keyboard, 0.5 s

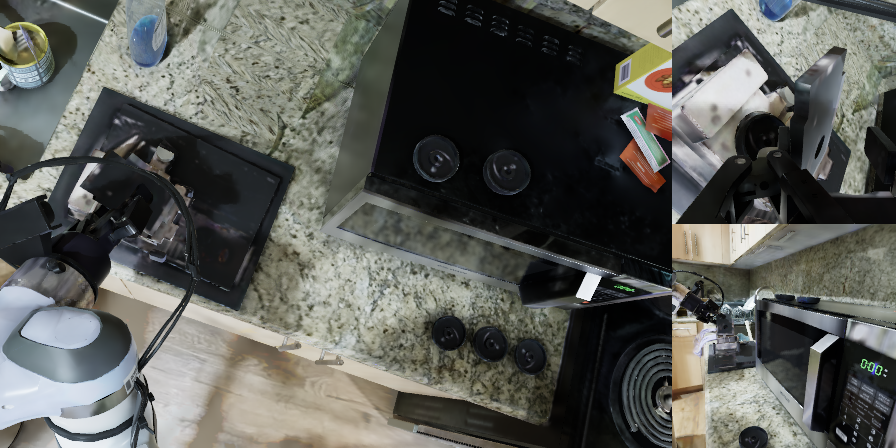R -80 837 213, 33 57 75, 74 -65 17, 57. Camera 1006, 24 95 22, 97 -24 0

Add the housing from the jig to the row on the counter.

> d42 r5 s27 i16 e25 j34
